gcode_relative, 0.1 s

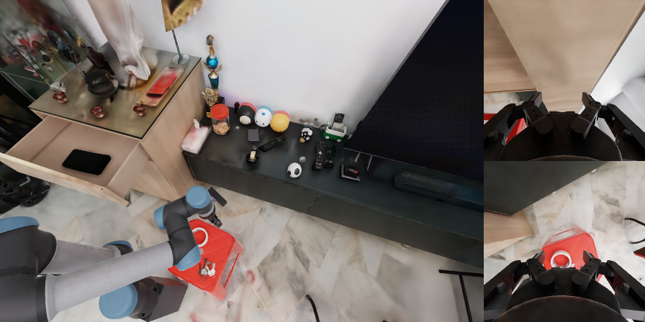R 389 -433 184, 5 0 -100, -43 -90 -2, 82. L 255 266 346, 82 -57 7, -9 0 100, 85. Camera 174 -657 1122, 50 17 -85, 32 -95 0

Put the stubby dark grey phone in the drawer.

T1 G91 G1 X17.0 Y-4.3 Z15.1 A0.1 B-0.2 C0.7 S85.0
